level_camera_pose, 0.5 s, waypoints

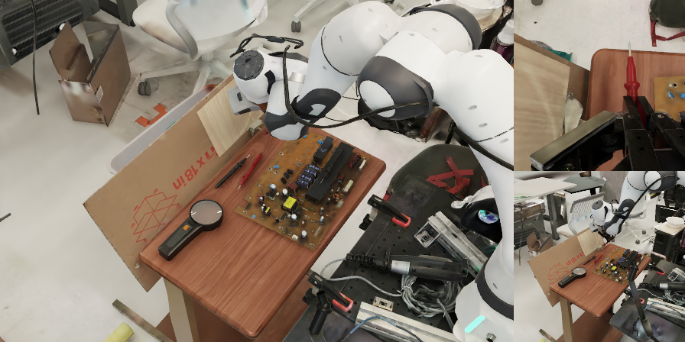R 61 1089 1069, 23 87 44, 86 3 -51, 9. Camera 1165, 0 78 63, 100 0 0
R515772517523587544586503449009

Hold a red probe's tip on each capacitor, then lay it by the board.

R518764504524596518560500420000
